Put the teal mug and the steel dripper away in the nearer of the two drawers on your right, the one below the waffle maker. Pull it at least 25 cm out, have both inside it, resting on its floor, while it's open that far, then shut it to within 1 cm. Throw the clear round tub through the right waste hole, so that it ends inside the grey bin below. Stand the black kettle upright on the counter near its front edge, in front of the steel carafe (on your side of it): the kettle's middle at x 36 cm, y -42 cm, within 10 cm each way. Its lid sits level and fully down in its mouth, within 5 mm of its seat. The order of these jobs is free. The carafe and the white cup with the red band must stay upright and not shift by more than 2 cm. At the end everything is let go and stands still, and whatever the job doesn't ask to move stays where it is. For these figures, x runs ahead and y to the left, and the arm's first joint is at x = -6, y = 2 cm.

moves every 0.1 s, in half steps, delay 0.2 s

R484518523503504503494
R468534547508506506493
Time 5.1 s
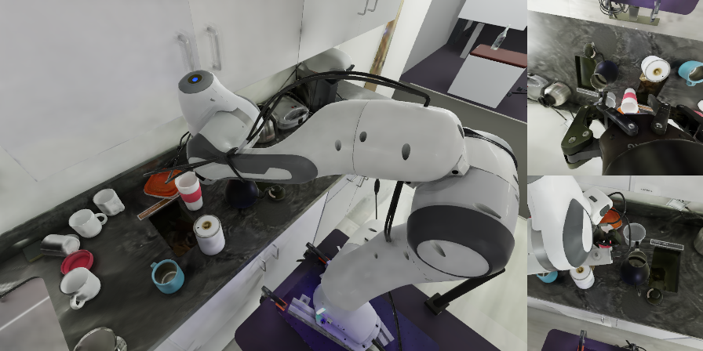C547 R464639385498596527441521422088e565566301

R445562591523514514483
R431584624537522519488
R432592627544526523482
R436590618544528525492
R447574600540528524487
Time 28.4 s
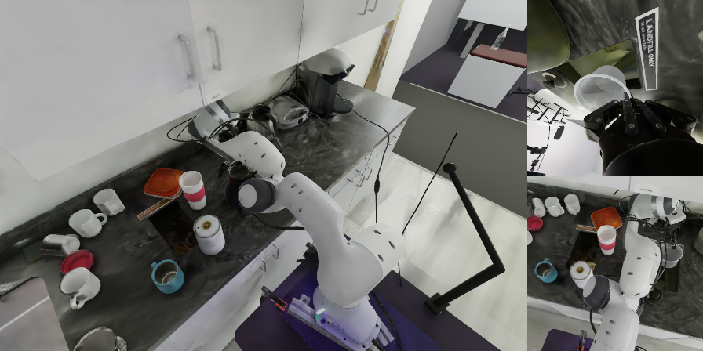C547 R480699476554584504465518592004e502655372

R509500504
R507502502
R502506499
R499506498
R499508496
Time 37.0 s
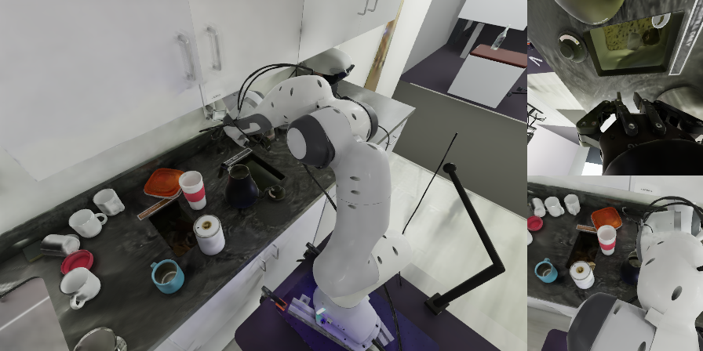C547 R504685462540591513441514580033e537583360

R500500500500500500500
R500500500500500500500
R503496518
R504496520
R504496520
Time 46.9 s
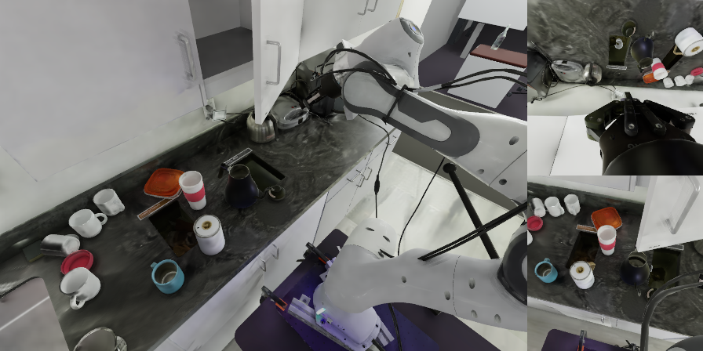C547 R528604423450575544435501424000e607586289

R433464529495486497500
R453476524495490497500
R469484517496492499500
R484488509496492499500
R490488503496492501500
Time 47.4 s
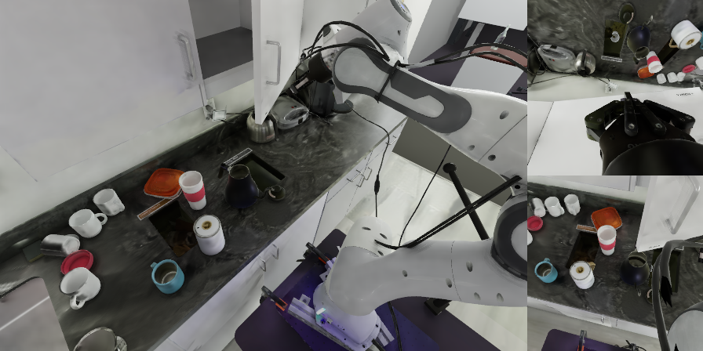C547 R518597427446574541441501419000e606582298

R492488500498492501500
R491488498496492501500
R494492500498492501500
R496496501498494501500
hold
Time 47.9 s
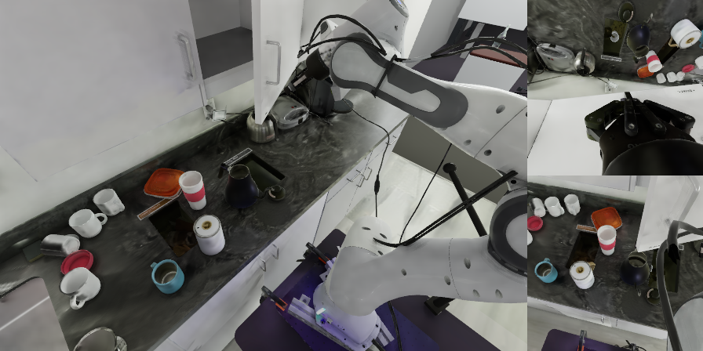C547 R516595428446574539442500419000e605581300

hold
hold
hold
hold
hold
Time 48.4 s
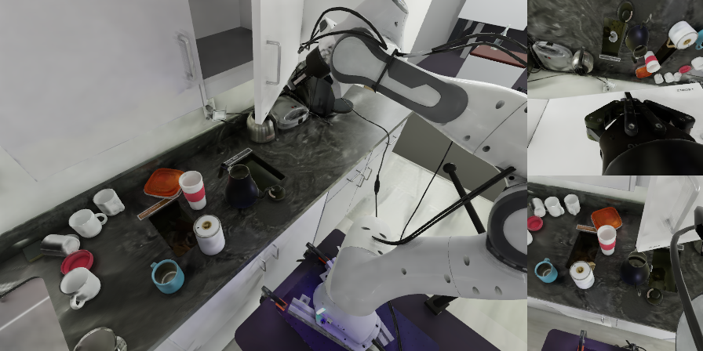C547 R516595428445574538444500417000e604580301

R496500501
R490500503
R485500506
R479500508
R479498512
R477496515
R478496517
R478494517
R478494517
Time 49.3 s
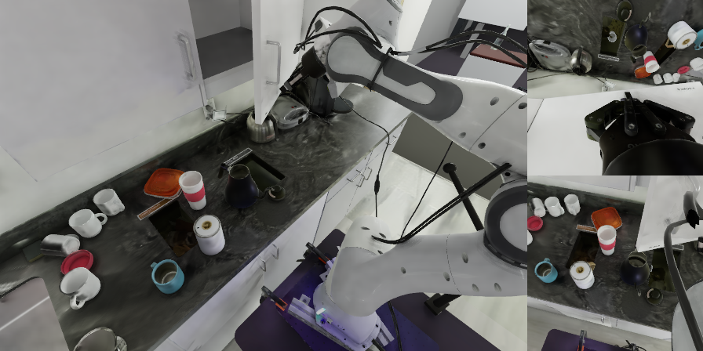C547 R513595428445575536445500417000e603579302

R476494517
R478494517
R476494519
R476494519503504503500
R476494519503504503500
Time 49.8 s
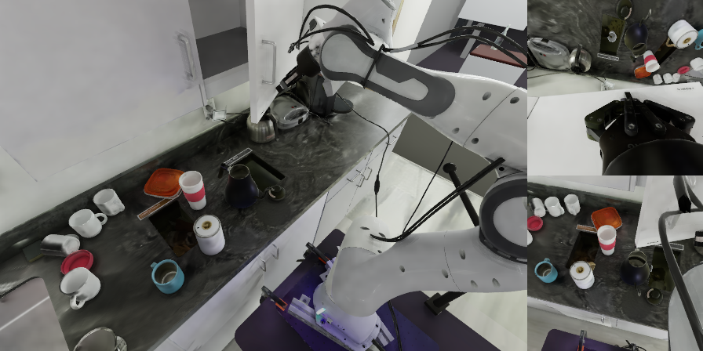C547 R510595430445576536445500416000e601578304

R476494519501506504500
R474494520501506504500
R474494520501506504500
R474494520501506504500
R474494520501506504500
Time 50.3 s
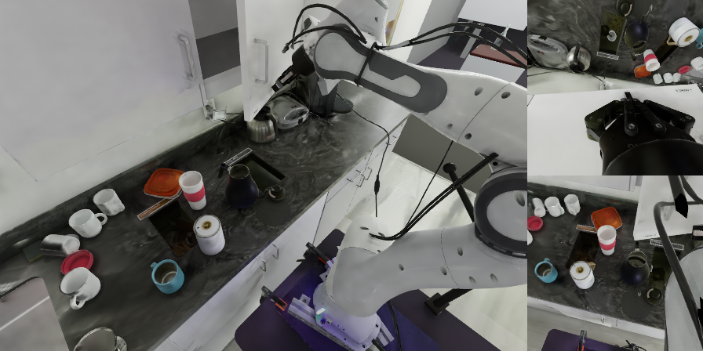C547 R507595431445576536446500416000e599577306

R474494520501506504500
R478494519502506506500
R478494519502506506500
R478494519502506506500
R476496519501506504500
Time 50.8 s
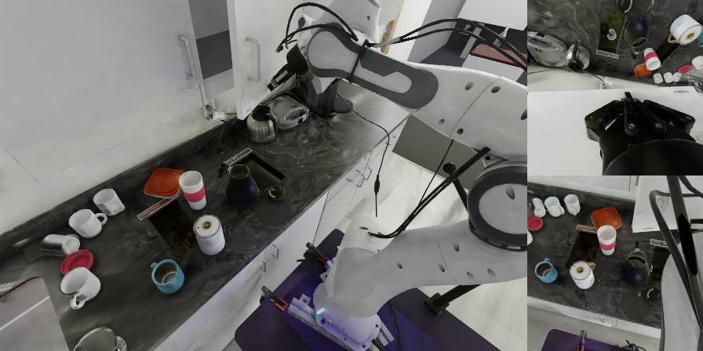C547 R504595433445576535446500416000e597575308

R474496520501506504500
R474496520501508504500
R475496522501508504500
R475496522501508504500
R475494522501508504500
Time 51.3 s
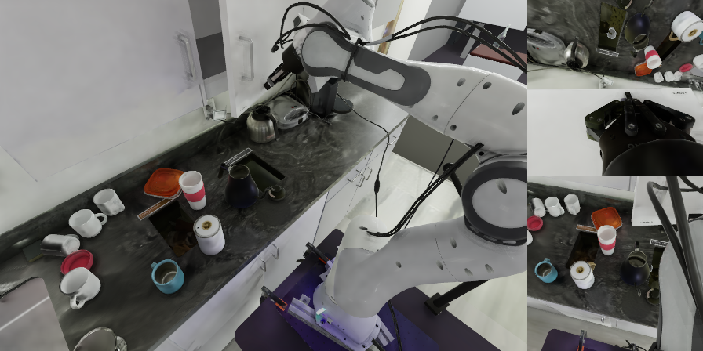C547 R501595434445576536446501416000e595574310

R475494522501508504500
R478494519501506504500
R478496519502506506500
R479496521500508506500
R477496521500508506500
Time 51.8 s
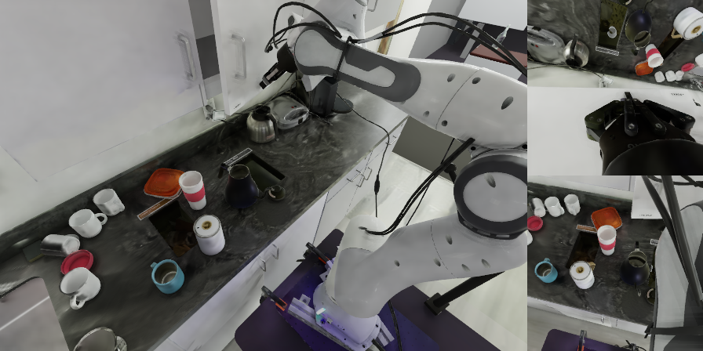C547 R498595436445576536446501416000e593573312

R477496523501506504500
R477496523501506504500
R476496524501506504500
R476496524501506504500
R476496524501506504500
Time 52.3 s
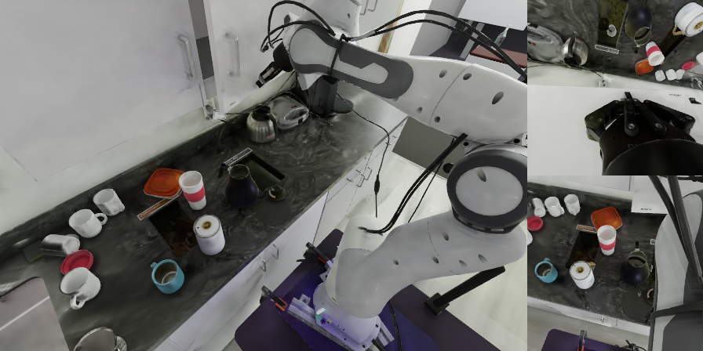C547 R495595438445576536446500416000e591572314

R477496523501506504500
R479494523501506504500
R481494522503506503500
R482496524503506503500
R480496524503506503500
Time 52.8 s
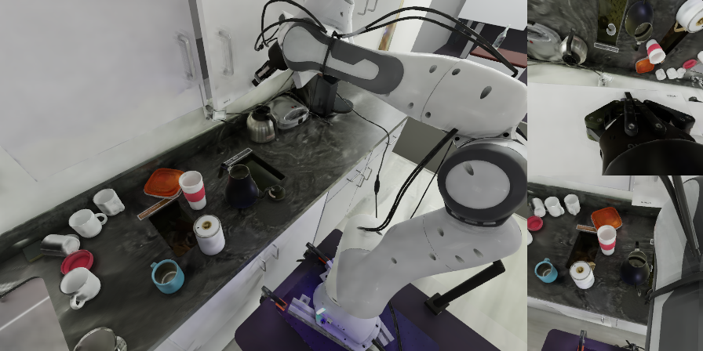C547 R492595440445576535446500416000e588571316

R480496524501506504500
R478496525501506504500
R479496527501506504500
R479496527503506503500
R479496527503504503500
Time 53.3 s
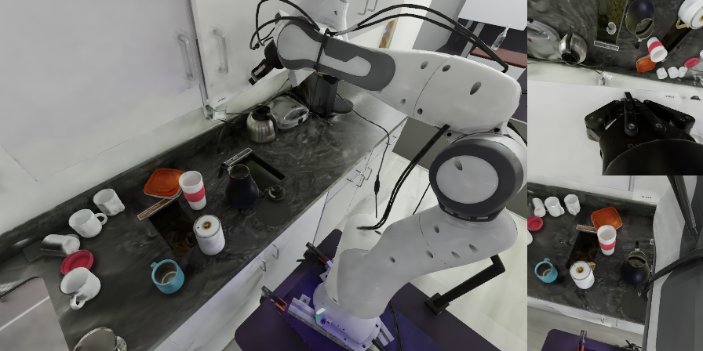C547 R489595442445576536445500416000e585570318

R480496526503504503500
R484496523503504503500
R484496525503504503500
R484496525
R483498528
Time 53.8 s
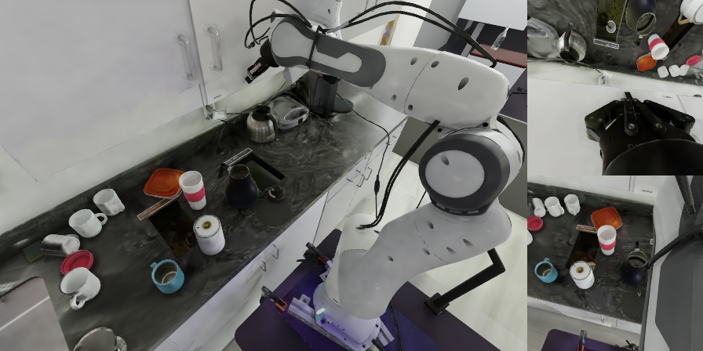C547 R486595444445576536445499417000e582569320

R480498531505504503500
R500500500500500500500
hold
hold
hold
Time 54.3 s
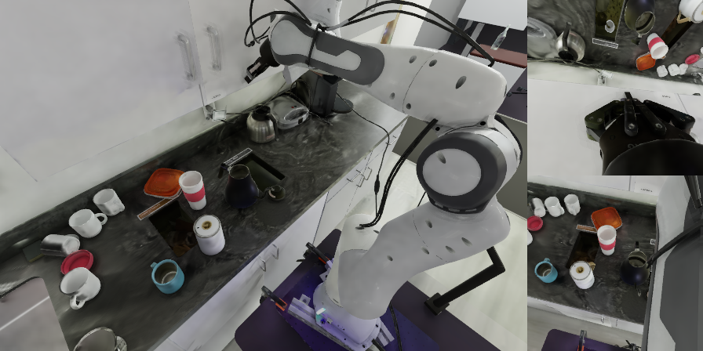C547 R486595445444576535445498416000e583569320

R523500477
R545500454
R566502431
R582506414
R567534414498504499514
R547564418495506495505
R516618431490510486512
R490662443488514479500
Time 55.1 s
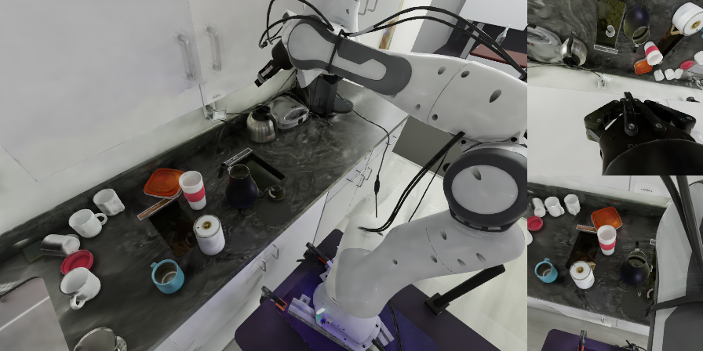C547 R495595436445576534446499416007e590571314

R477690457482522466517
R472702468482528457509
R478704475482540451517
R484704482483548447509
R487696485486552452509
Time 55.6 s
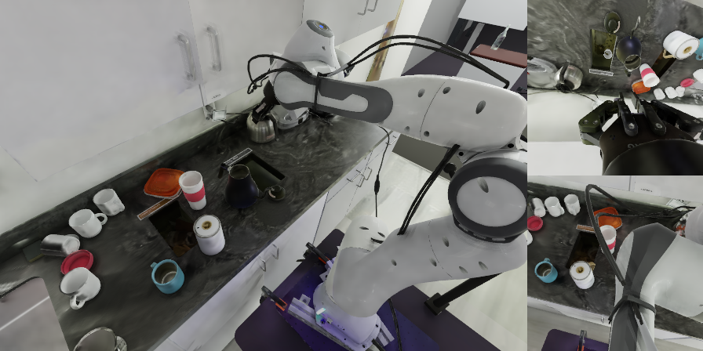C547 R493624425462589526441499419025e587571311

R488690487490554459500
R476652496496544470500
R464620504498536480500
R465588516501526487500
R472568525502520493500
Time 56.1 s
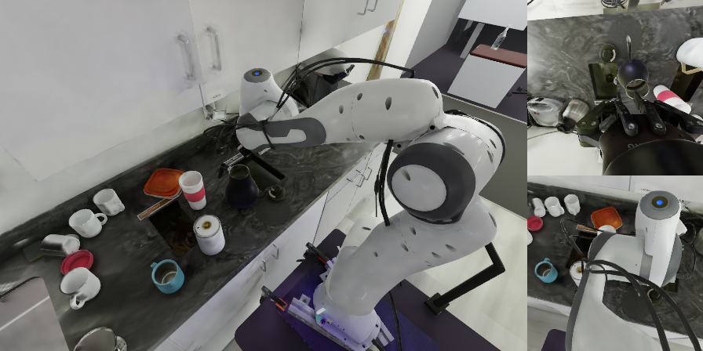C547 R488658419495598521423510437034e567566317

R485540527505516496500
R494522523506512498500
R498508515506510500500
R501500512504508501500
R503498510505506503500
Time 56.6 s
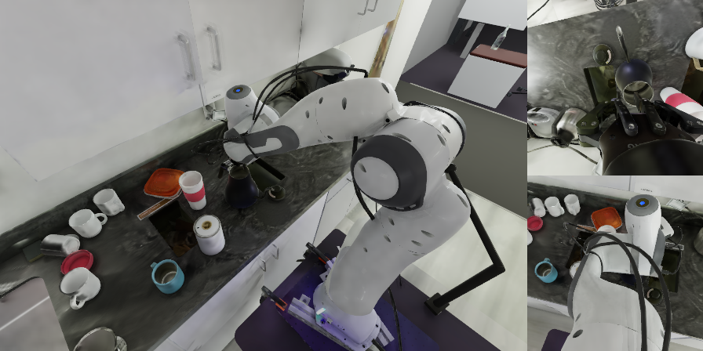C547 R483669421502598520419513442034e556566323

R502500508504506501500
R502502506504506501500
R503504503
R502504501
R502504499
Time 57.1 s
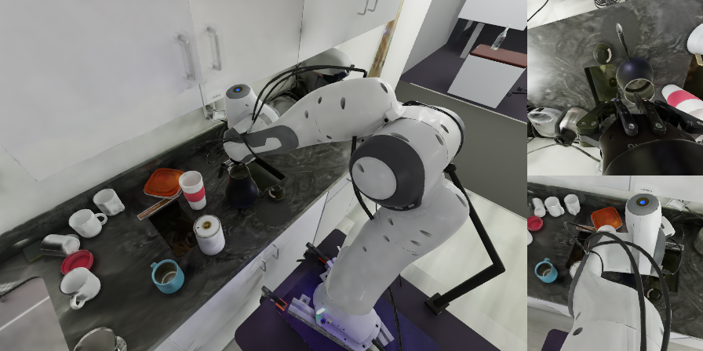C547 R483668422502598521418514445034e556566323

R503504497
R503504495
R503502495
hold
hold
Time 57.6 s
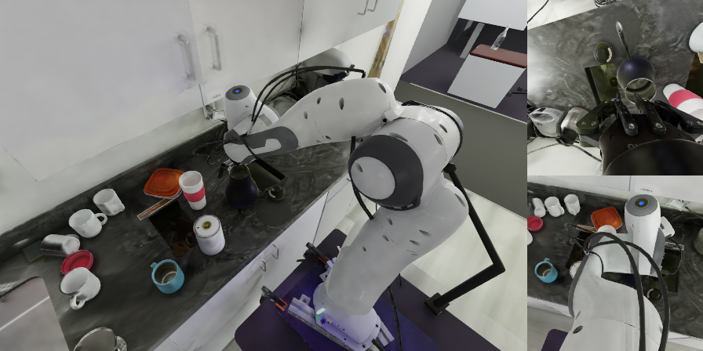C547 R483669423502598522417514446034e555566323

hold
hold
hold
hold
hold
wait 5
